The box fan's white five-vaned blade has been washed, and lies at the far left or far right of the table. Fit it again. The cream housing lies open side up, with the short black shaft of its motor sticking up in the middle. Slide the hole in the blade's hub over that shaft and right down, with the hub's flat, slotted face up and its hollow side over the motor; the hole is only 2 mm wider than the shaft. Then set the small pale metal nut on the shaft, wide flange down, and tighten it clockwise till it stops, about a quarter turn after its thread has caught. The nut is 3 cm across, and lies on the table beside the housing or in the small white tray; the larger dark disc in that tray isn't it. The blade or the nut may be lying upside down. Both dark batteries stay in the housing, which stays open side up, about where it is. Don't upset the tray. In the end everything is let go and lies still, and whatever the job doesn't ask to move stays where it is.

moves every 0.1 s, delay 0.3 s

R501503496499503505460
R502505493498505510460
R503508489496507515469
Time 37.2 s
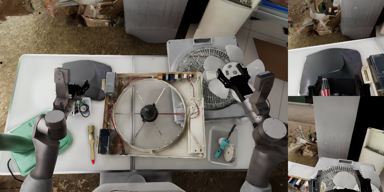C574 R586668329475526593596497527070e596688195 L437705326506558581599504490071e413692200

R505509487496509517488
R505510486496510518500
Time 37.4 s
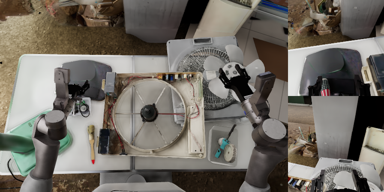C574 R586669328476526594597503524039e593689194 L437705326506558581599504490071e413692200

R504511486496510518500
R504511487496510518500
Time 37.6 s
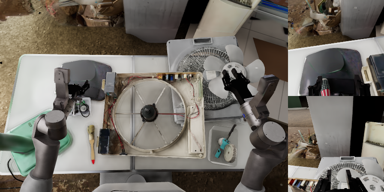C574 R587671325479526594597515517028e587692193 L437705326506558581599504490071e413692200

R504511487496509518500
R504510489497509518500e469503494
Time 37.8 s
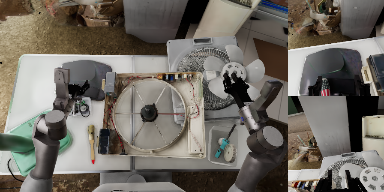C574 R588674322483527595595531508028e577695192 L437705326506558581599504490071e413692200

R504511490497510518500e472501493
R503515489496510518500
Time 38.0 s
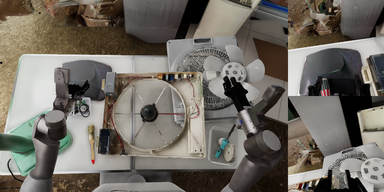C574 R589676319486527595590543501028e570696191 L437705326506558581599504490071e413692200

R502516489496509518500
R502514491496509519500e470499500
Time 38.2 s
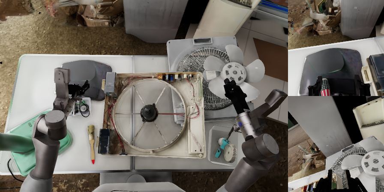C574 R590679317489528595584554493028e564696191 L437705326506558581599504490071e413692200

R503514491496510519500e474498500
R503515491496510517500
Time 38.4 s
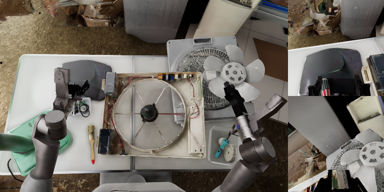C574 R590682315492530595575565486028e557697191 L437705326506558581599504490071e413692200

R502516491496510518500
R502514492497509518500e496496487
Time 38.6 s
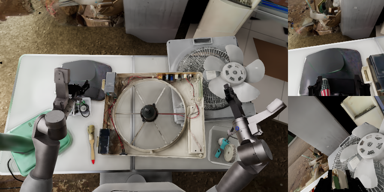C574 R591685313494532595565573479028e551696192 L437705326506558581599504490071e413692200

R503517490496509517500e503495481
R502519491495508516500
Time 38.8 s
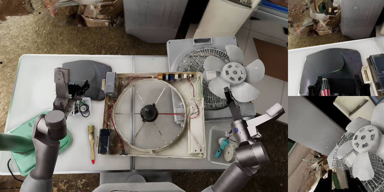C574 R592688312497533594553581474028e548695190 L437705326506558581599504490071e413692200

R501517493495507514500
R500515496497506512500e505497489
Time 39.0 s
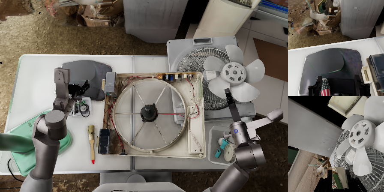C574 R592690310499534594543585470028e548695188 L437705326506558581599504490071e413692200

R499514498498504509500e509497488
R499510499498501504500
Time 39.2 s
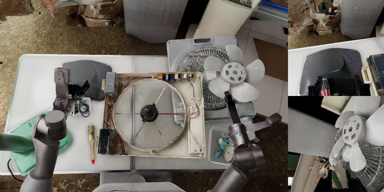C574 R593694309500537593530589465028e548694186 L437705326506558581599504490071e413692200

R500508500498501503500
R500508501498502504500e516498490
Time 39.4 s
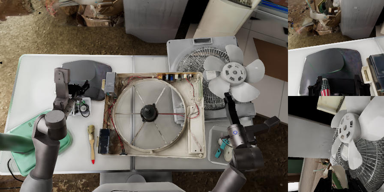C574 R593696309500538593524590463028e549694184 L437705326506558581599504490071e413692200

R500507502499502504500e521497487
R498509501498501502500
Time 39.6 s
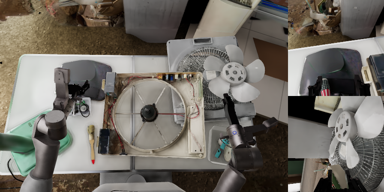C574 R593697309501539592521590462028e551694183 L437705326506558581599504490071e413692200

R499509501499502503500
R499508501499502504500e516497491
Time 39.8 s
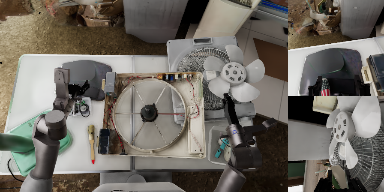C574 R593698309501539592518590461028e553693182 L437705326506558581599504490071e413692200

R499506501499501503500e517497491
R499505499
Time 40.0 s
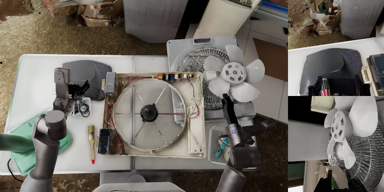C574 R593700309502540592515591460028e555693180 L437705326506558581599504490071e413692200

hold
hold
